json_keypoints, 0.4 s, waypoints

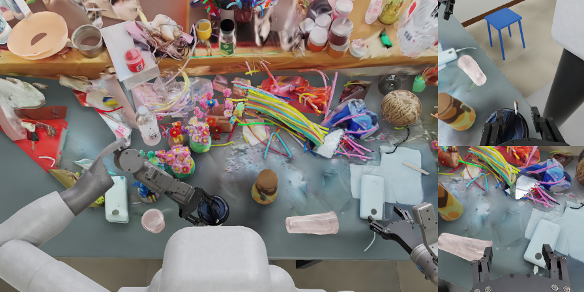R 252 -438 215, 75 30 -59, 36 -93 -3, 72. L 244 36 240, -41 -77 -49, -86 50 -6, 41. Camera 21 5 1315, 36 0 -93, 1 -100 0
{"right": {"points": [161.4, -474.7, 285.1, 235.2, -395.1, 216.1, 268.2, -481.4, 213.7]}, "left": {"points": [293.7, 128.2, 299.3, 217.8, 51.6, 238.4, 270.2, 21.0, 241.9]}}

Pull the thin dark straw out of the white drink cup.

{"left": {"points": [281.7, 104.4, 283.9, 213.3, 23.7, 223.4, 249.7, 2.1, 225.9]}}
